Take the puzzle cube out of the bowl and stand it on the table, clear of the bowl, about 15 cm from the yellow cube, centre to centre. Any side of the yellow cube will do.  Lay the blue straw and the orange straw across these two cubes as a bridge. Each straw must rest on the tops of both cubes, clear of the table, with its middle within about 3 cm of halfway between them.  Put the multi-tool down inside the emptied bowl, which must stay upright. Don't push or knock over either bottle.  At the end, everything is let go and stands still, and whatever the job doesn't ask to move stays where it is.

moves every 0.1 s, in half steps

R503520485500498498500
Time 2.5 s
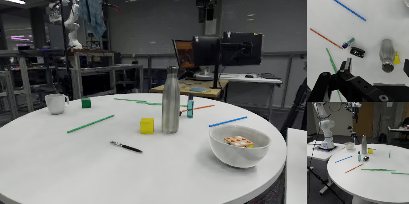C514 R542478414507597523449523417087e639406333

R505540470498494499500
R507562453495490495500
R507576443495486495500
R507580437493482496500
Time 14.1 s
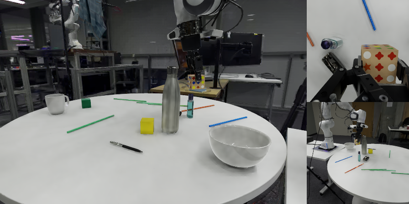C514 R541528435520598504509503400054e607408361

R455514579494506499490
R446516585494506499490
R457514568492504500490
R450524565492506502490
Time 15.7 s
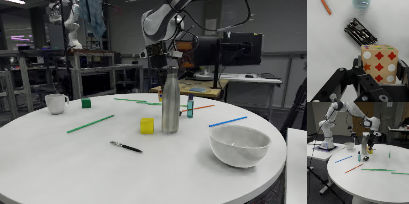C514 R511545457520598502500502400053e578431382

R434560501496510501490
R429564496496510501490
R442552497496508499490
R452556499496508499490
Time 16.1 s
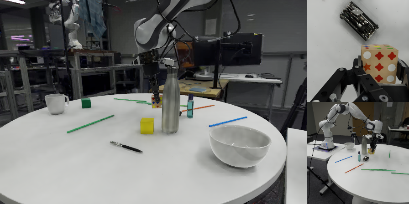C514 R502554456520598501497502400053e572439384

R463554501496508501490
R469554501496508501490
R473550500496506501490
R473542500497506503490
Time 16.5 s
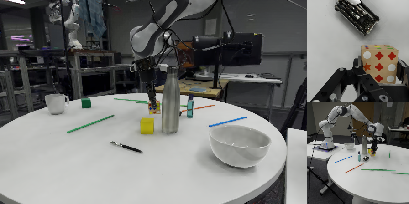C514 R499561455522598500495501400053e569445386

R475536500497506503490
R478530501497506503490
R480524503497504505490
R484522502497504505490
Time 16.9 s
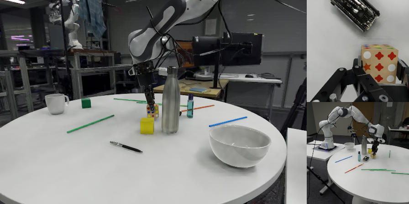C514 R498564455522598500495501400053e568448387

R486524503497504505490
R486522503497504505490
R487522505499504504490
R487520505499504504490
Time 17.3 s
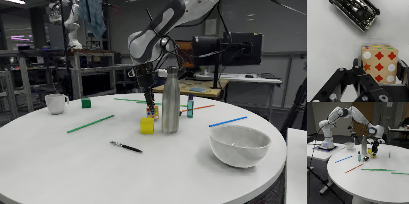C514 R498566455522598500494501400053e567449387

R489516505499504504490
R489514505
R489510505
R488510503
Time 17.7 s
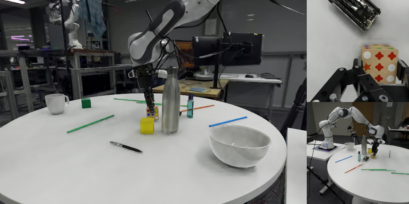C514 R497567455522598500494501400053e567450387

R488510503
R491510504
R495508503
R499504504
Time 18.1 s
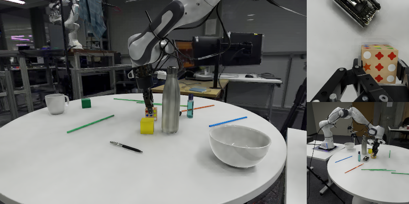C514 R496568455520598499493500400054e566451387

R501502504
hold
hold
hold
hold
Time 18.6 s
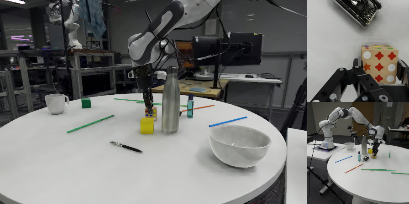C514 R496568455520598499492500400054e566451388

R502500500500500500521
R502500500500500500521
R502500500500500500521
R502500500500500500514
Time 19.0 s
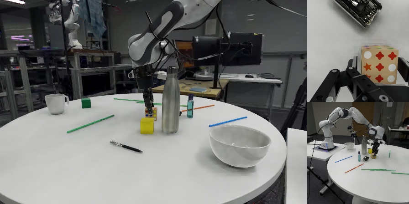C514 R496568455520598499492500400072e566451388

R500498498500500500505
hold
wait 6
R500472498
R500448498
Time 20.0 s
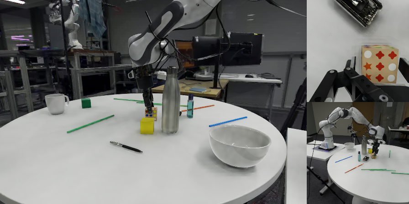C514 R496567456519598499492501400074e567450387

R500404498499500506500
R503370495499500513500
R508346492499500521514
R521338487498498525514
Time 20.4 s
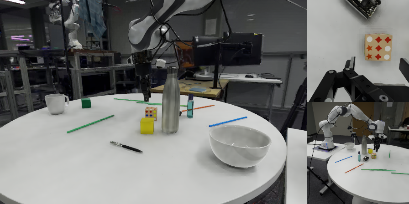C514 R492551458512599502491503400080e571443385

R529338483495496524512
R530344478495496522500
R527396477495496515500
R525446476496496507500
